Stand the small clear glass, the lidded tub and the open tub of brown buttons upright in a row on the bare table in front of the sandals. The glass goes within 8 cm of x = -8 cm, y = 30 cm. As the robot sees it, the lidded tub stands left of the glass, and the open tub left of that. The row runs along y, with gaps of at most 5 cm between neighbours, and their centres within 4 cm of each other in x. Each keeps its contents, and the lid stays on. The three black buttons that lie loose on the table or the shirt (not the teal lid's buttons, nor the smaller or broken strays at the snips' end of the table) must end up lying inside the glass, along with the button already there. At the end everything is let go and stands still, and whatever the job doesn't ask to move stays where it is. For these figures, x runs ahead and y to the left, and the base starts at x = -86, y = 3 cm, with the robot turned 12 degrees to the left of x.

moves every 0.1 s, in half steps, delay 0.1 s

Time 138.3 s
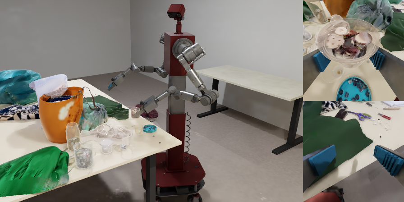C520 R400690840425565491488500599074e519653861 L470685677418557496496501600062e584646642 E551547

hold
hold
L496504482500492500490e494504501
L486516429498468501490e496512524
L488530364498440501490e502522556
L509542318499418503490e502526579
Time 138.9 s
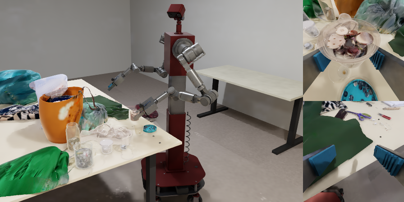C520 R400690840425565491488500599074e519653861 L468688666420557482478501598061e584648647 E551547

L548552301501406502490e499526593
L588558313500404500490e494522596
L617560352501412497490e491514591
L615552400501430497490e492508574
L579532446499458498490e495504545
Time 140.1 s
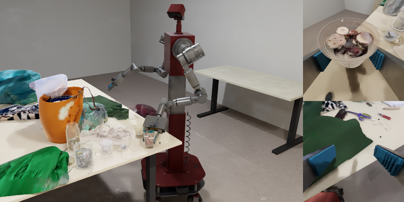C520 R400690840425565491488500599074e519653861 L495705616469557424408501539061e583654674 E551547

L498518501
L499518498
L499510498
L500506500
L498506501500500500514
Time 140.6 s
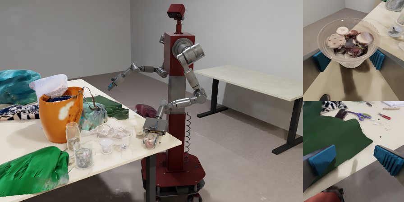C520 R400690840425565491488500599074e519653861 L495709616469558424407500538061e582654674 E551547

L500504500500500500513
L508488516500500500505
L514476534
L520464551
L525456560
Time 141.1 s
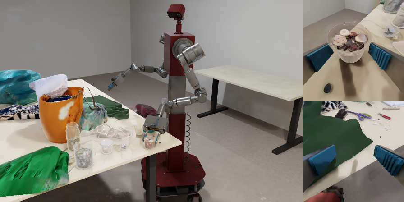C520 R400690840425565491488500599074e519653861 L497705621469557424408500538074e583653677 E551547

L520454558513490501500
L511450552524478504500e472508531
L507458557528474504460e452512525
L503460562528476504460
L502480537515488502479
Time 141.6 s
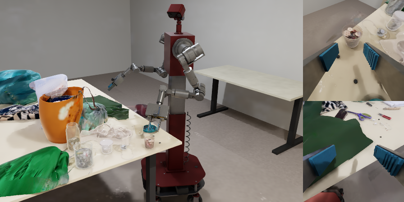C520 R400690840425565491488500599074e519653861 L502692638481571432402493520038e580654687 E551547

L499496510504496500492e492504498
Le495504489
hold
hold
hold
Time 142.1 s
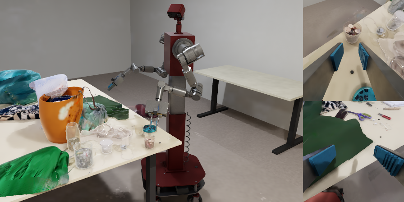C520 R400690840425565491488500599074e519653861 L502691639482572433402492518031e576654690 E551547

L503504498503498501500e499500498
L509516492508492497500e490502499
L513532487516482495500e472504501
L517540489525474494500e459506502
L520546495533468496500e452504502
L517548508538466497500e447502505
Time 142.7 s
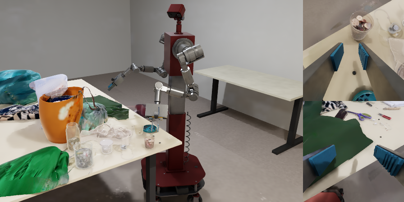C520 R400690840425565491488500599074e519653861 L506700637496584446400494499031e568655690 E551547

L512546523542466500500e443500507
L503538538546466502500e443498507
L491528550546470506500e445496506
L479516553543476509500e450494507
L481508552539480509500e457492506
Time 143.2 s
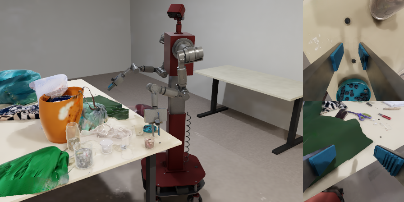C520 R400690840425565491488500599074e519653861 L506709646504598481404498471030e555654692 E551547

L480502543529484508500e468494506
L485500526517492504500e480496503
L494498509507498503500e491498501
hold
hold
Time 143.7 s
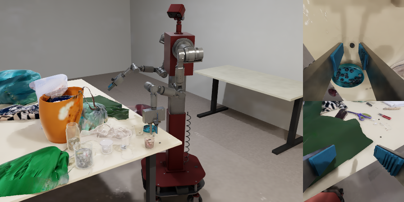C520 R400690840425565491488500599074e519653861 L503710654500600499408500462030e549653693 E551547

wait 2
L500504500
L497506499
L498506501e514510470
L498506501e521512461
L498508501
